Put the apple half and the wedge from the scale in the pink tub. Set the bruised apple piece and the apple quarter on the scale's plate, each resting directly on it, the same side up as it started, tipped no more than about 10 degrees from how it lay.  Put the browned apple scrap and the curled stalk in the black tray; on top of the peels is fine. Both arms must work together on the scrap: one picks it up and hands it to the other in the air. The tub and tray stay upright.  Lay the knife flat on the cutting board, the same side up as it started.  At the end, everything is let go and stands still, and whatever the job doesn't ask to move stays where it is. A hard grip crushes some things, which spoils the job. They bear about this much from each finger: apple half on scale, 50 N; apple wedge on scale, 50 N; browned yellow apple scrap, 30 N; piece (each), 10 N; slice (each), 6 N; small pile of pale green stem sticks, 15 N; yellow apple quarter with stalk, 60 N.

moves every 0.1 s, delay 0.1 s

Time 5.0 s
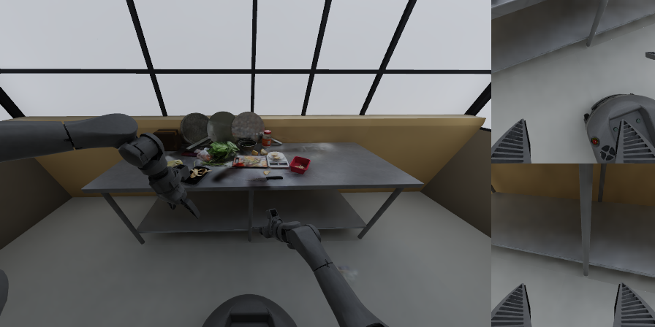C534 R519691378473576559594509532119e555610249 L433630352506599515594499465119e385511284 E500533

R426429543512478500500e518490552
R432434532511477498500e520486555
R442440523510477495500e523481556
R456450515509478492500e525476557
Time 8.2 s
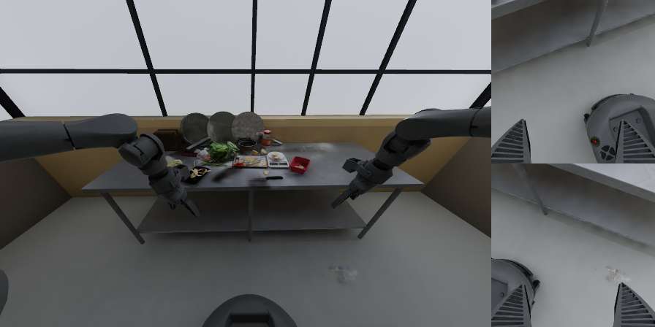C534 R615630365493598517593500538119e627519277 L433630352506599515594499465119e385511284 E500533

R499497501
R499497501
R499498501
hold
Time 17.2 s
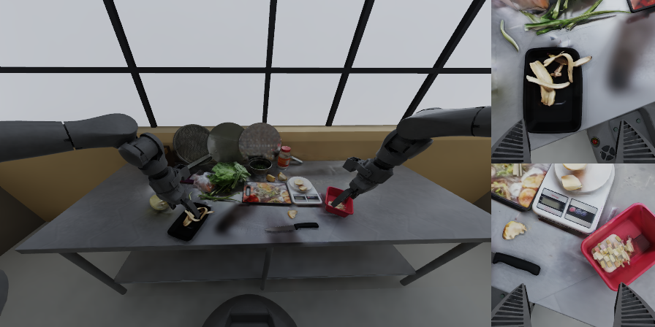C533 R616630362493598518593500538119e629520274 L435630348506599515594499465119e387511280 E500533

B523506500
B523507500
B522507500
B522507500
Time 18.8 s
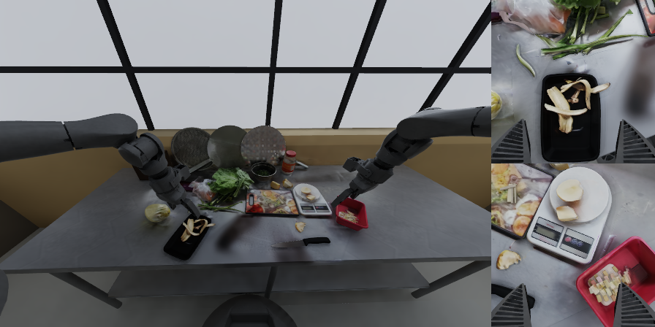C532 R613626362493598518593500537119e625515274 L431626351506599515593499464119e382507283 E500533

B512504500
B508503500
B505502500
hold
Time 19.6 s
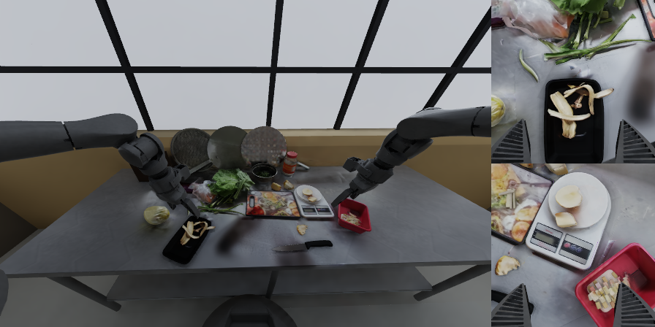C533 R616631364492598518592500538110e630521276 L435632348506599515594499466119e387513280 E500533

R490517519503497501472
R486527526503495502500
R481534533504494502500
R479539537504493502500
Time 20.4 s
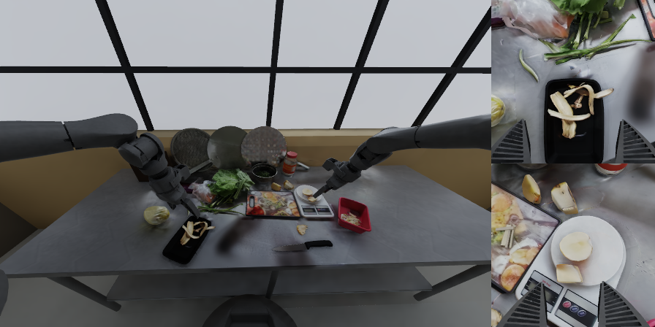C533 R603645390483594530587500549073e622528290 L435632348506599515594499466119e387513280 E500533

R495514501
R497509497
R499507496
R499507496
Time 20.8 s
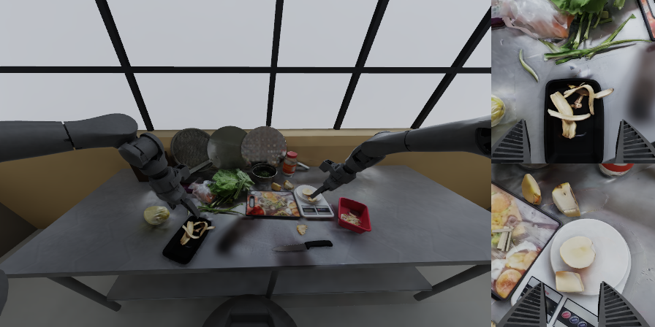C533 R602648392483594530586499551073e621530293 L435632348506599515594499466119e387513280 E500533

R499507496
R499506496
R500504497
R500503498
R500502499
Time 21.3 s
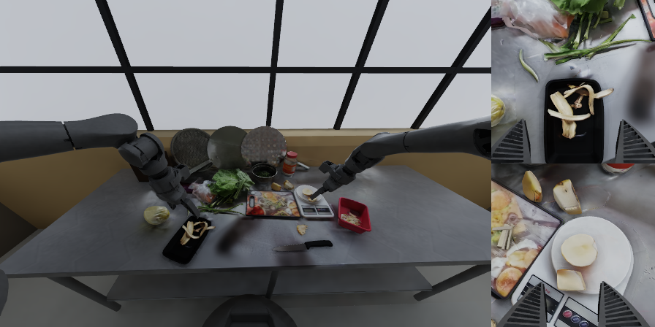C533 R602650391483594529586500551073e621531293 L435632348506599515594499466119e387513280 E500533

hold
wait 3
R499506502
R498511503
R496518504
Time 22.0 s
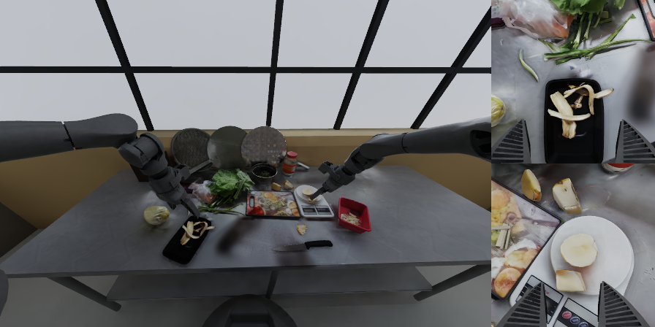C533 R602651392483594529586499551073e620532294 L435632348506599515594499466119e387513280 E500533

R495521505
R496519503
R497516501
R498508501
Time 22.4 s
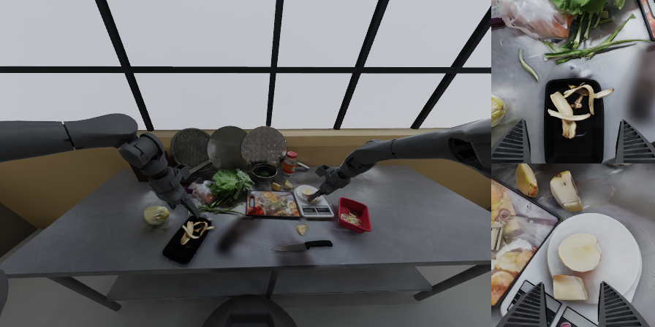C533 R601658394483594529586499551073e618536296 L435632348506599515594499466119e387513280 E500533

R498503500
hold
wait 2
R499500500500501501495
R499500500500501501495
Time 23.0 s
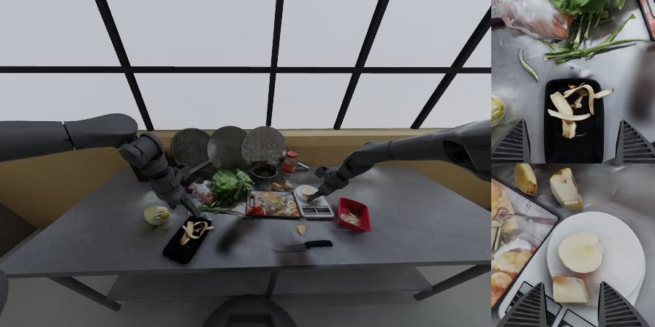C533 R600659394483594529586500551072e617537297 L435632348506599515594499466119e387513280 E500533

R500500500500500500489
R501500500500500500489
R501500500500500500489
R501500500500500500489
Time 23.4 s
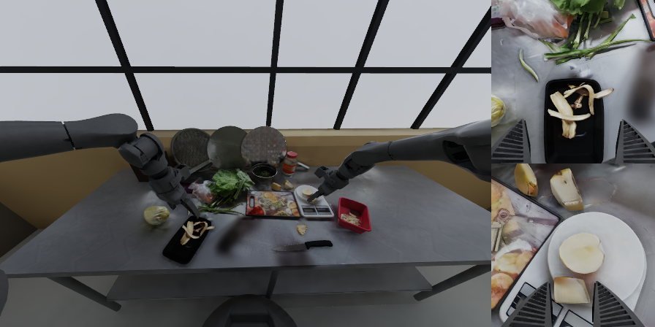C533 R600659394483594529586500551056e617537297 L435632348506599515594499466119e387513280 E500533

R500500499500500500489
R500500499500500500489
R500500500500500500489
R501500500500500500489
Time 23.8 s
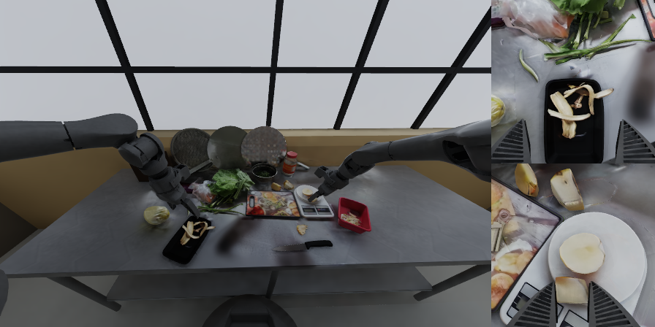C533 R600659394482594529586500551043e617537297 L435632348506599515594499466119e387513280 E500533

R501500500500500500489
R500500500500500500495
R500500500500500500495
R500500500500500500495
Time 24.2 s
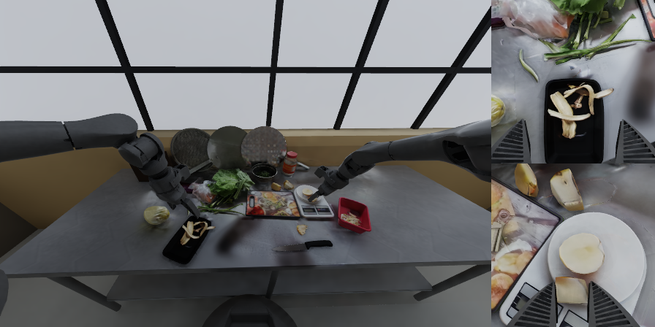C533 R600659394482594529586500551043e617537297 L435632348506599515594499466119e387513280 E500533

R500500500500500500505
R500500500
hold
R502494497
R503487495
R509474492
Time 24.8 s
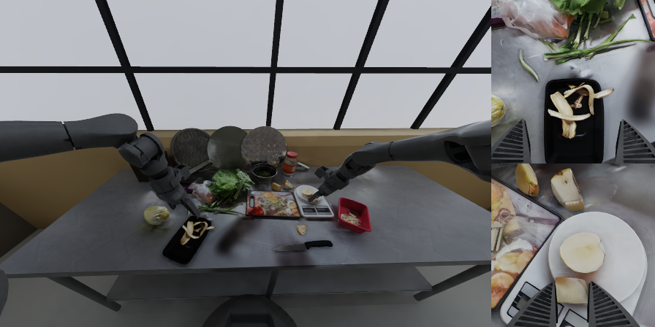C533 R600659393482594529586501551043e618536296 L435632349506599515594499466119e387513280 E500533

R516462494
R522466497502509500500
R525475499502518500500
R533485498501523500500
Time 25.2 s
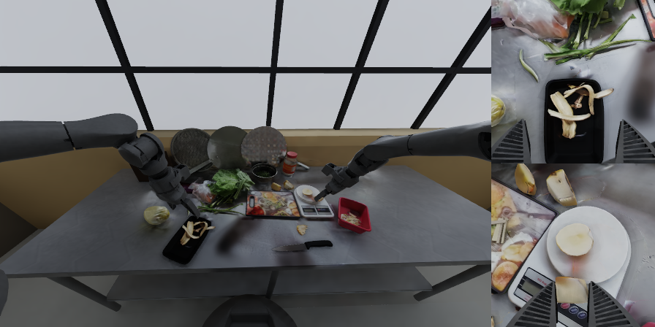C533 R606651388485594529590501544043e622532291 L435632349506599515594499466119e387513280 E500533

R538488499502524500500
R548492496502528499500
R553493495501531500500
R555494494501532500500
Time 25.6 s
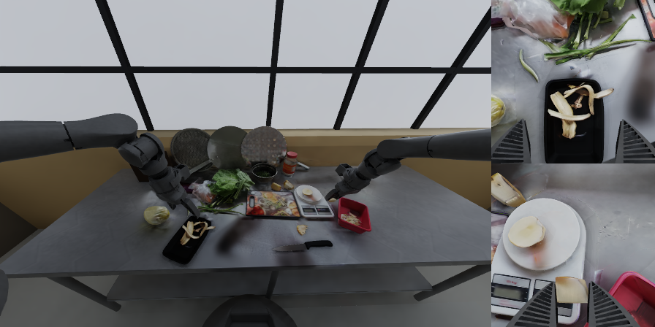C533 R622650386497594533600500509043e626533285 L435632349506599515594499466119e387513280 E500533

R557497492501533499500
R552502488500530500500
R547502490500527500500
R534501493500519499500
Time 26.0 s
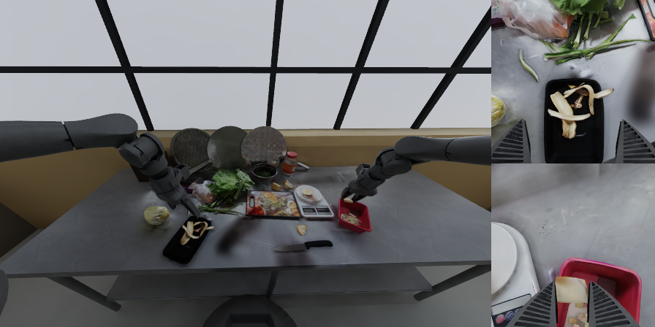C533 R643648383511594532594500466043e628535281 L435632349506599515594499466119e387513280 E500533

R522501495500512499500
R509500498500506500500
R504500500
hold
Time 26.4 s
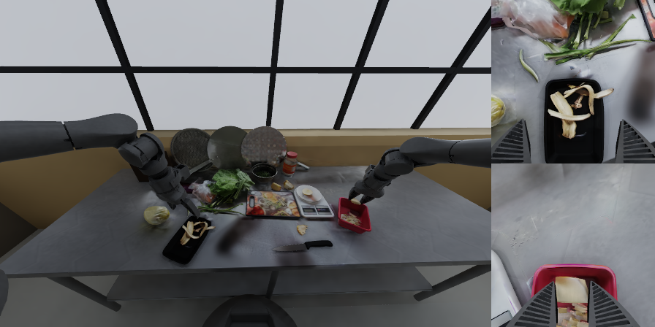C533 R651649381517594530588500452043e628536281 L435632349506599515594499466119e387513280 E500533

hold
R498499501
R498499501
hold
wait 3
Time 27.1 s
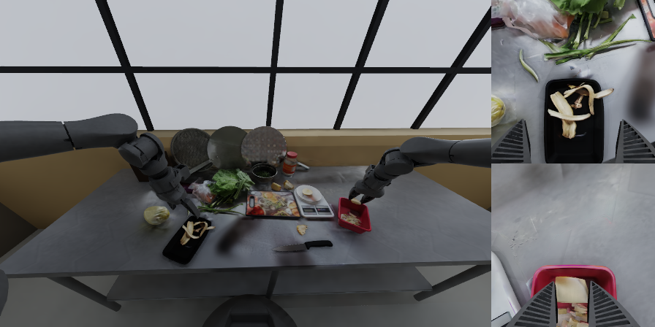C533 R651649382517594530588500452043e628537281 L435632349506599515594499466119e387513280 E500533

R500505499
R500511499
R500520500
R501526500
R501529499499499500500
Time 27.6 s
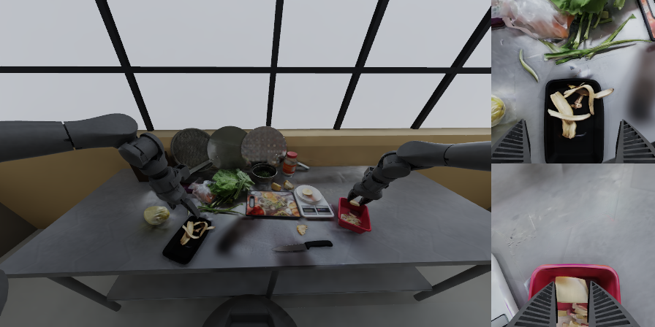C533 R651653382517594530588500452043e627538283 L435632349506599515594499466119e387513280 E500533

R500530498
R500525498
R500520498
R501514499
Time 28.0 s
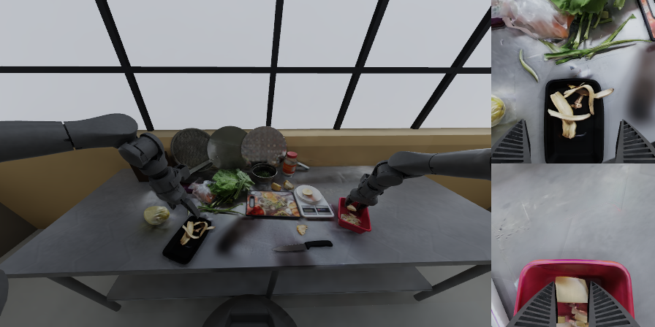C533 R651663382517594530588499453043e625542285 L435632349506599515594499466119e387513280 E500533

R500511500
R500506501
R500503501
hold
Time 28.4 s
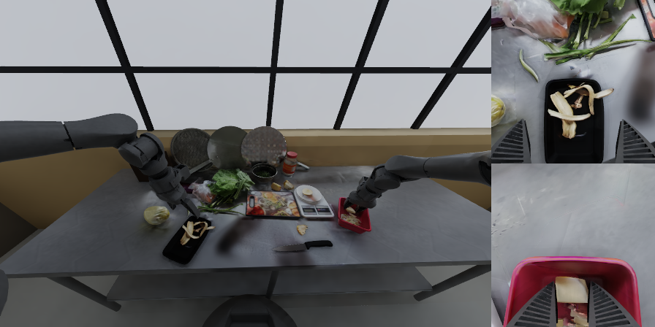C533 R651667381517594529588499453043e624544286 L435632349506599515594499466119e387513280 E500533

hold
hold
hold
R499499500501500500524
R499499500501500500524
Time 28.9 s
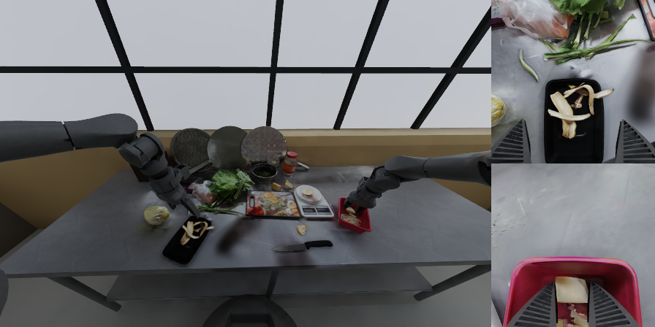C533 R651667382516594530588500453046e624544286 L435632349506599515594499466119e387513280 E500533

R500492497500500500516
R501484497
R497468495
R494457492
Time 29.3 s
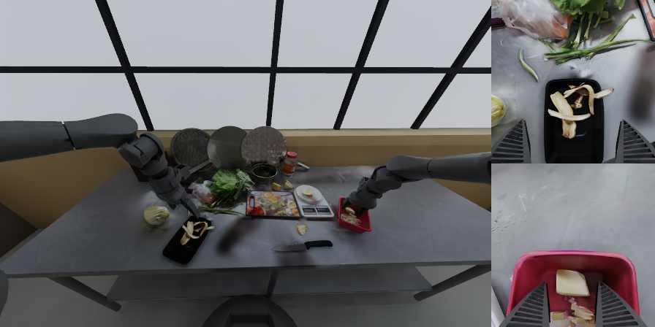C533 R650665379516594529588499453065e626543284 L435632349506599515594499466119e387513280 E500533

R484454498
R477457504
R466470514502498501500
R460481521502497501500
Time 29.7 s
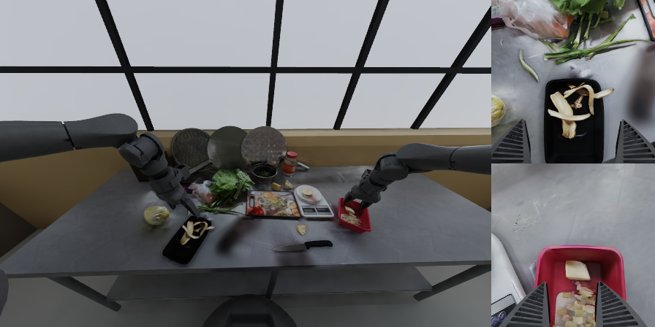C533 R644652377517594529588499453065e629537279 L435632349506599515594499466119e387513280 E500533

R450488530502497500500
R444492535501497499500
R440498533500496499500
R440504529499496499500
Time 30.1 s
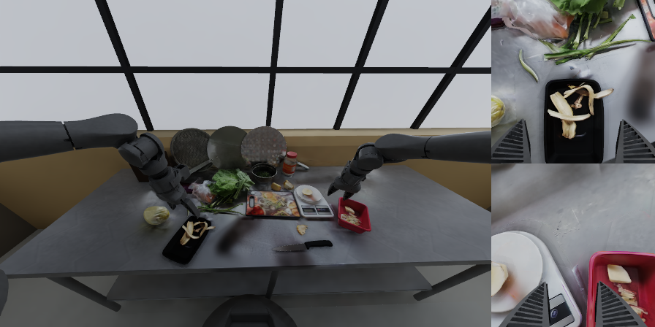C533 R624647389515594531590500456065e625534287 L435632348506599515594499466119e387513280 E500533

R442504528500496500500
R444504526500496500500
R457504519
R468504514
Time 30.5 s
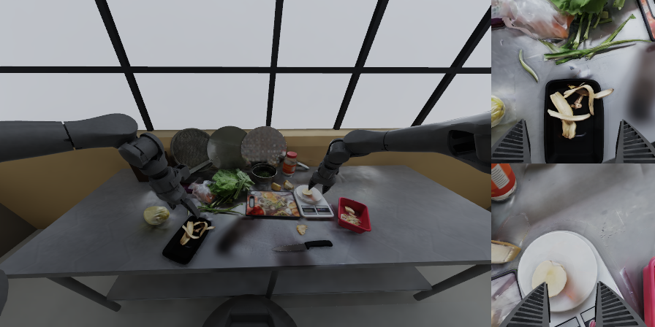C533 R602647400513594532592501460065e616535299 L435632348506599515594499466119e387513280 E500533

R483508508
R492511505
R498509501
R498505499
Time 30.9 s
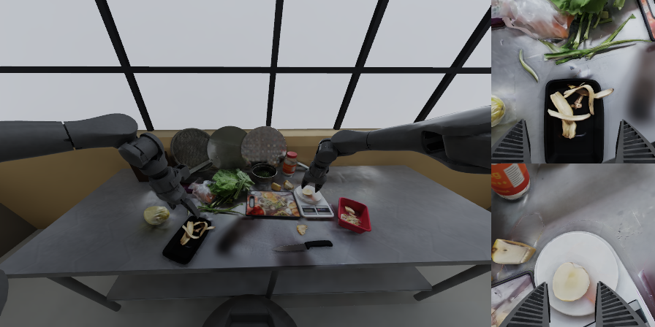C533 R596649404514594532592500460065e610536304 L435632348506599515594499466119e387513280 E500533

R498502498
R498502498
R498502498
R498501499
hold
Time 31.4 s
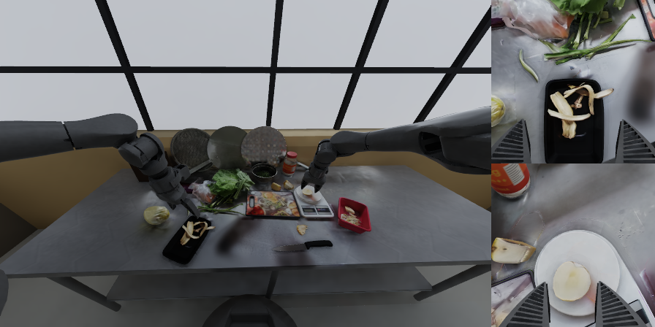C533 R596650404514594532592500460065e610537304 L435632348506599515594499466119e387513280 E500533

hold
hold
R500500499500499500523
R500499499500499500523
R502505501500500499514
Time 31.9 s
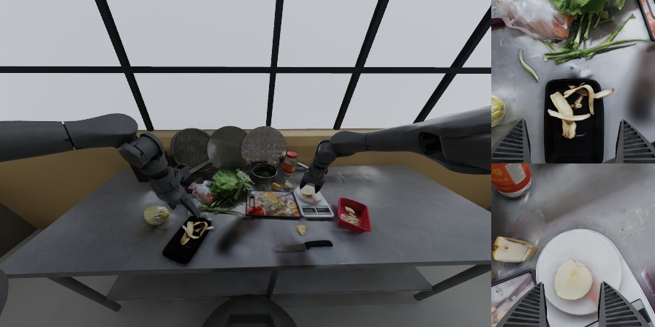C533 R595650404513594532592501461079e610537304 L435632348506599515594499466119e387513280 E500533

R503512504
R503519505
R503522505
R502519504
